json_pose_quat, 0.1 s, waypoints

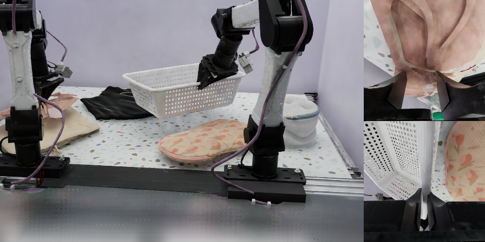R 285 -131 166, 41 29 -86, -71 -49 -50, 11. L 278 399 87, 2 -5 -100, -43 -90 4, 55. Camera -948 -181 547, 92 8 -37, 9 -100 1
{"right": {"position": [0.285, -0.131, 0.166], "rotation": [0.232, -0.854, 0.451, -0.121], "gripper": 0.011}, "left": {"position": [0.278, 0.399, 0.087], "rotation": [0.024, 0.975, -0.221, 0.016], "gripper": 0.055}}

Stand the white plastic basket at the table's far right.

{"right": {"position": [0.327, -0.147, 0.186], "rotation": [0.256, -0.830, 0.474, -0.144], "gripper": 0.000}, "left": {"position": [0.267, 0.408, 0.062], "rotation": [0.032, 0.970, -0.242, 0.009], "gripper": 0.052}}
